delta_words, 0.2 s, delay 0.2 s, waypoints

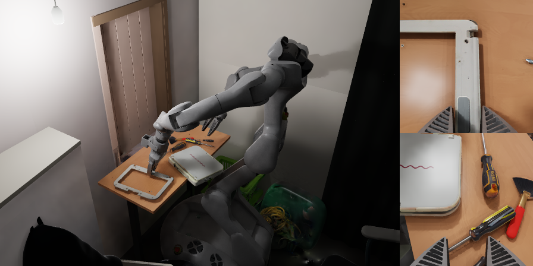R 39 1215 1794, -48 84 -24, -58 -9 81, 45. L -254 1273 1508, -28 95 14, 44 0 90, 31. Camera 1308, 0 56 83, 100 0 0

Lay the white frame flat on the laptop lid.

R right 0 tipnear 1 open 1 L left 1 up 27 away 1 tipaway 1 close 31
